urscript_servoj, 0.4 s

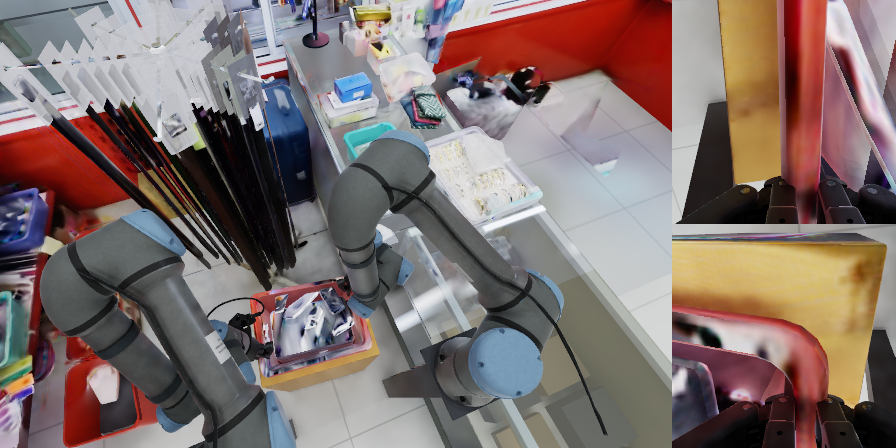R joints -60 -156 -128 11 108 32, 360 -159 -98, -18 24 -95, -8 -97 -23, 11. L joints -74 -161 -145 24 80 21, 254 190 -91, -15 -23 -96, -8 -97 24, 11. Camera 55 12 1046, 45 -17 -87, -35 -94 0
servoj([-1.0509, -2.7167, -2.2298, 0.1952, 1.8804, 0.5577]) # right
rq_move(223) # right
servoj([-1.2991, -2.8125, -2.5290, 0.4144, 1.3896, 0.3734]) # left
rq_move(224) # left

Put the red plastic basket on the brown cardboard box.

servoj([-1.0488, -2.7139, -2.2340, 0.1968, 1.8797, 0.5607]) # right
rq_move(245) # right
servoj([-1.2968, -2.8204, -2.5245, 0.4171, 1.3901, 0.3754]) # left
rq_move(245) # left
